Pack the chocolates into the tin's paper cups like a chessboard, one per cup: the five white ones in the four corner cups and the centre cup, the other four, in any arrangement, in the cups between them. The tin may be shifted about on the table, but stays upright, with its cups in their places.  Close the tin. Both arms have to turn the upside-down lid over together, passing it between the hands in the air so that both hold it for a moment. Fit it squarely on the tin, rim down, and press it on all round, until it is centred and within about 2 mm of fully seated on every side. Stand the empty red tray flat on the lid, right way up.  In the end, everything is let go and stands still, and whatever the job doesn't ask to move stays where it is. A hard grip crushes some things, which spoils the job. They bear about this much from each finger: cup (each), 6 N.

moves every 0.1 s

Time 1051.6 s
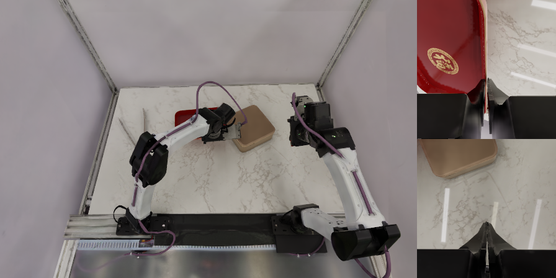C560 R566685356493575566599498513000 L489720378502594533502533406003

L543492505497552504497
L543495505498554502497
L547491510500555500497
L553488512502555497497
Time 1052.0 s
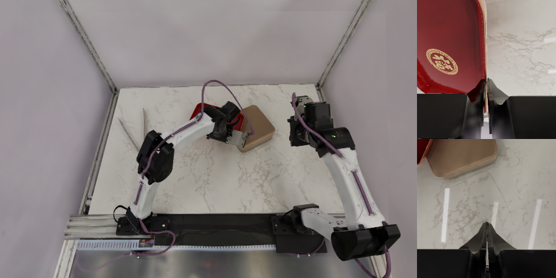C560 R566685356493575566599498513000 L498722382511596526460528413003

L555489513502554496498
L559491514504552496498
L563492515505550495498
L557492511505542495498
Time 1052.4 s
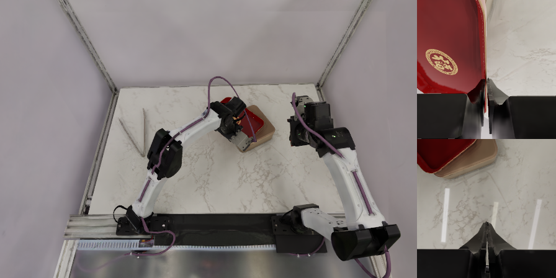C560 R566685356493575566599498513000 L511723387521596520431529434003

L547491506504534495498
L532488498503524496498
L521487493502516497498
L515487491501511497498
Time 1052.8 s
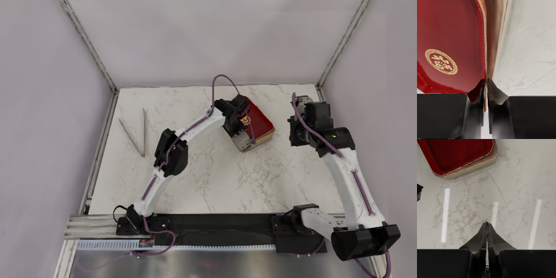C560 R566685356493575566599498513000 L519725391527595517418532452003

L514487492501508497498
L514487492501507497498
L514487493501507496498
L513487493501506496498
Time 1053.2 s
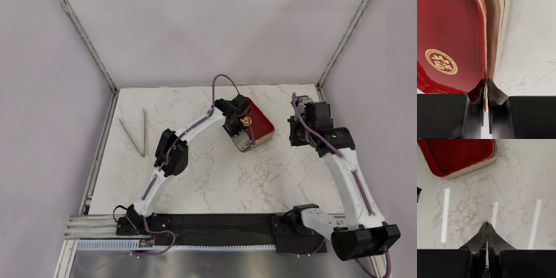C560 R566685356493575566599498513000 L520724390528595515417531455003

L511488495501504496498
L507489498502502497498
L504489501502500498498
L501491503
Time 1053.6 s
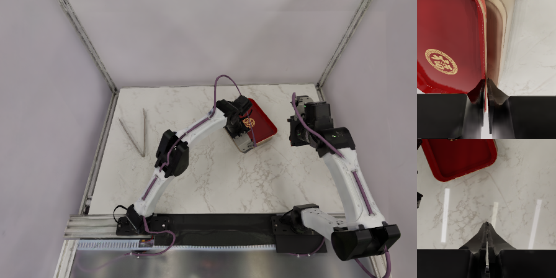C560 R566685356493575566599498513000 L523723388530595514416533458003

L500491503
L499494502
L498496501
L498496501
L498496501
L498496501
L498496501
L499496501
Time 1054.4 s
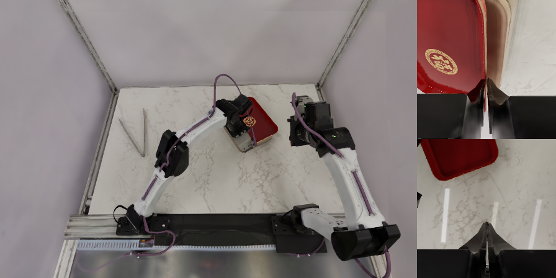C560 R566685356493575566599498513000 L523722389530594514416534458003

L498497501
L498499501
hold
L499502501
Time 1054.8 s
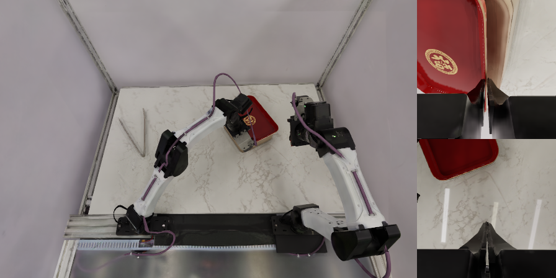C560 R566685356493575566599498513000 L523721389531594516416535458003

L499504500
L499503500
L500505499501500499498
L501507499502500498498
L501513499503500497498
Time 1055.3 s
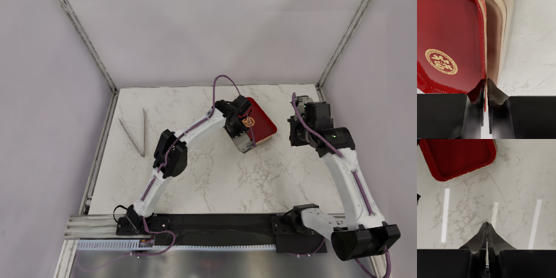C560 R566685356493575566599498513000 L522723388530594515416533457003

L505513502504500496498
L507511504504500496498
L508511505503500496497
L507510504502500498497
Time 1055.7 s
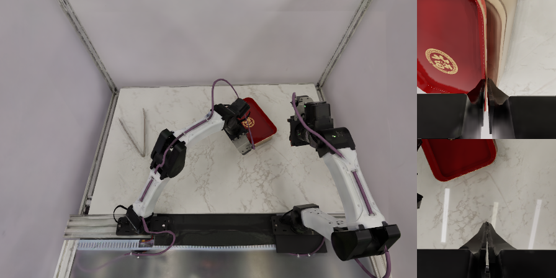C560 R566685356493575566599498513000 L522725389533593518417538458003

L505510501
L503509500500501500514
L502508499500501500507
L502506499499501501515
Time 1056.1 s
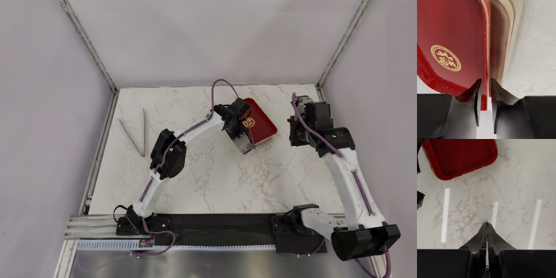C560 R566685356493575566599498513000 L523724390535592520418540459012

L500506497499501501506
L498500496499501501507
L497495495
L493483493501500499500
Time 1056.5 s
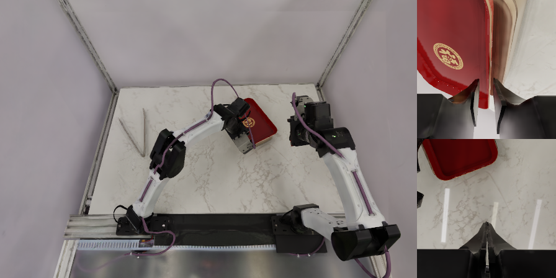C560 R566685356493575566599498513000 L523723390536591521419541459018

L490475490501500499500
L482468485501500499507
L477465483501500499507
L468474477498500502515
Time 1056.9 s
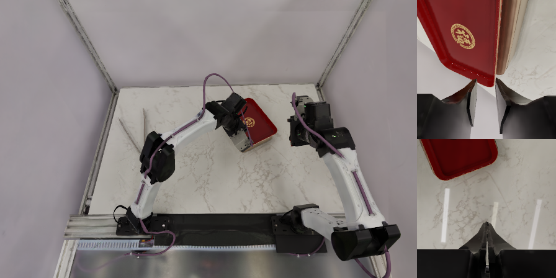C560 R566685356493575566599498513000 L520708387541588526421548461025

L464482474496500504511
L468496477494501506512
L472507482493501507505
L481516490493501507500
